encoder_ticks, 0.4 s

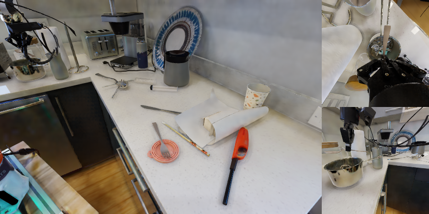R joints 36 30 25 -76 -4 117 -37, 412 634 172, -2 26 -97, -100 -8 0, 8. Camera 71 -605 410, 68 47 -56, 56 -83 -2
2452,2392,2338,1180,1998,3376,1623,8

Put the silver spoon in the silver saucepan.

2501,2500,2327,1335,1956,3316,1642,0
